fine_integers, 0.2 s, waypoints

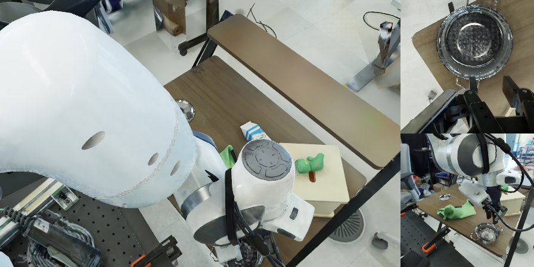R 537 -202 67, 7 -9 -99, 30 95 -6, 38. Camera 324 -296 791, 29 45 -84, 84 -54 0
53713,-20213,6655,4662,30194,-1141,3762

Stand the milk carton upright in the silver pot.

58273,-12253,8169,9510,27822,-2804,3760
